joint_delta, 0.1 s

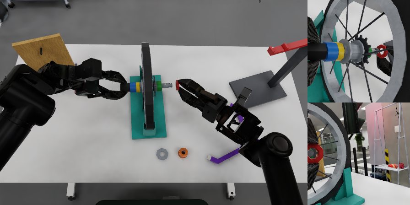R joints -13 -21 7 -81 -117 46 -8, 548 -73 163, 64 76 -11, -14 -3 -99, 33. L joints -38 44 -36 -95 6 19 -61, 535 113 163, 24 -71 -67, -96 -8 -27, 28. Camera 154 26 861, 43 -2 -90, 1 -100 3

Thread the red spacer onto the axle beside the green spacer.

R502510503493508489498467 L500500500500500500500472
